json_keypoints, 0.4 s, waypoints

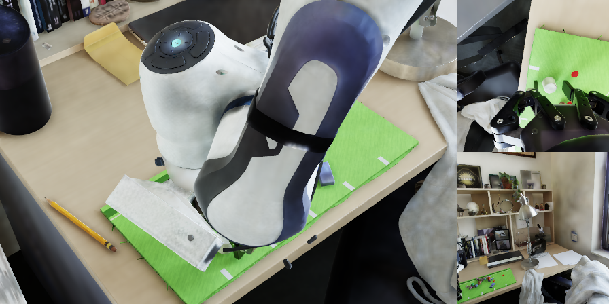R 345 278 23, 14 -8 -99, 50 87 0, 52. Camera -151 173 701, 69 13 -71, 18 -98 -1
{"arm": {"points": [328.4, 286.9, 141.5, 326.9, 246.5, 22.9, 362.7, 308.9, 23.0]}}

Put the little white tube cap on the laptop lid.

{"arm": {"points": [327.1, 286.0, 140.7, 326.7, 247.4, 22.2, 360.4, 306.3, 22.3]}}
